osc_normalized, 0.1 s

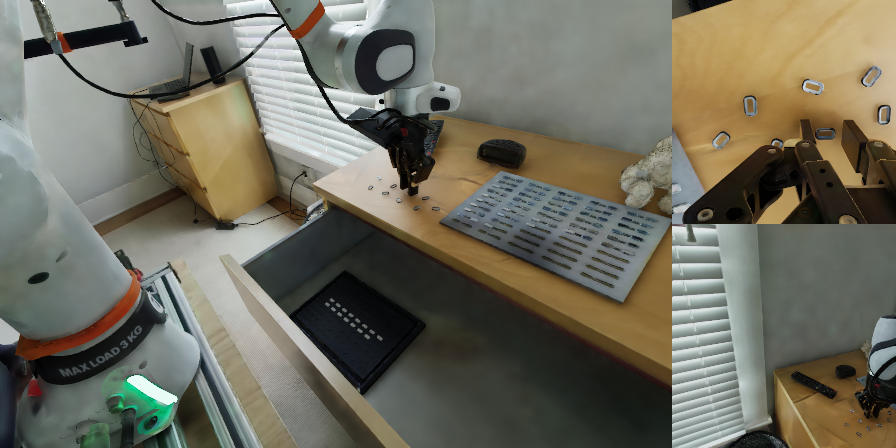R 564 23 18, -1 0 -100, 22 97 0, 27. Camera 121 -403 407, 40 69 -60, 79 -60 -16

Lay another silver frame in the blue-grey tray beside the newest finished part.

[0.000, 0.000, 0.000, 0.000, 0.000, 0.000, 0.38]
